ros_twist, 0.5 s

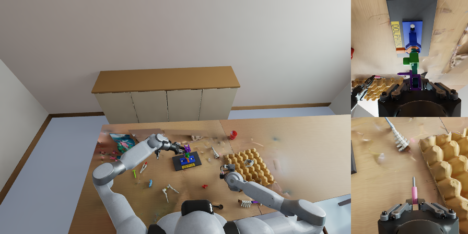R 436 -303 34, 47 -6 -88, -11 -99 1, 11. L 574 -23 179, 15 -70 -70, 98 21 0, 22. Camera -54 53 1290, 66 -1 -75, -4 -100 -2

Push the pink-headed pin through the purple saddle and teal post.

right_twist: {linear: {x: 0.015, y: 0.104, z: 0.075}, angular: {x: 0.04, y: -0.05, z: 0.15}}
right_gripper: {position: 0.000}
left_twist: {linear: {x: 0.000, y: 0.000, z: 0.000}, angular: {x: 0.00, y: 0.00, z: 0.00}}
left_gripper: {position: 0.000}
